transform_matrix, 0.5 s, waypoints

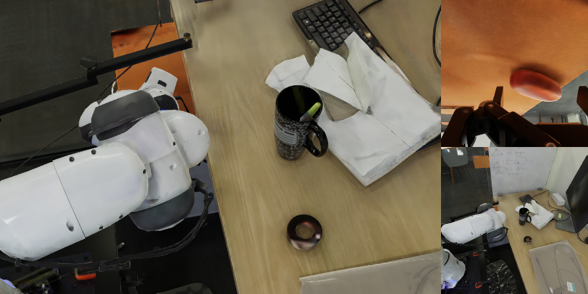R 279 612 -200, -15 67 -73, -97 -23 -2, 86. Camera 318 -324 1011, 10 53 -84, 98 -19 0
matrix: 0.180 -0.972 -0.148 0.279 -0.708 -0.233 0.666 0.612 -0.682 -0.015 -0.731 -0.200; gripper: 0.086

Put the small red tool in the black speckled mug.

matrix: 0.178 -0.973 -0.146 0.279 -0.718 -0.230 0.657 0.629 -0.673 -0.013 -0.740 -0.213; gripper: 0.085
